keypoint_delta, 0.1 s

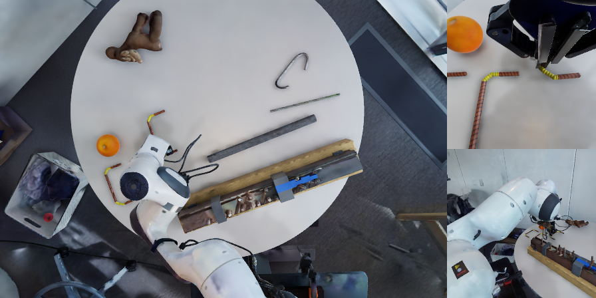R -237 1071 -142, -5 99 12, 95 1 30, 8. Camera 1100, -1 99 -13, 100 1 0

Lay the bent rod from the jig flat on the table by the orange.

R496510501508501503493500499
